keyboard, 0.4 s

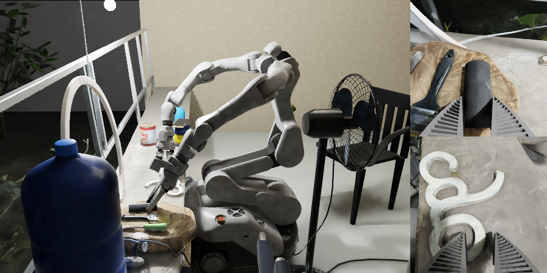R -224 847 1789, -7 88 -47, -99 1 17, 45. L -231 791 1340, -56 83 -8, -14 0 99, 45. Camera 877, 0 34 94, 100 0 0

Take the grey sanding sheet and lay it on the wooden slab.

R> a1 f6 s3 x1 L> a1 x4
